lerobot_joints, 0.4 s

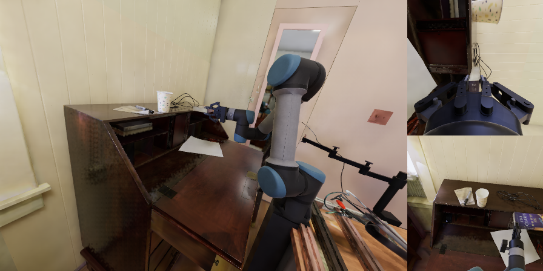R joints -226 -73 129 -228 -46 -96, 592 -172 279, 99 -3 -10, 10 0 99, 28. Camera 193 678 422, 39 -86 -32, -87 -46 17
{"j1.pos": -225.8, "j2.pos": -72.6, "j3.pos": 128.8, "j4.pos": -228.1, "j5.pos": -46.3, "j6.pos": -95.9, "grip.pos": 33}

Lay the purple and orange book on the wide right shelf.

{"j1.pos": -240.0, "j2.pos": -56.4, "j3.pos": 122.6, "j4.pos": -235.9, "j5.pos": -30.5, "j6.pos": -98.9, "grip.pos": 0}
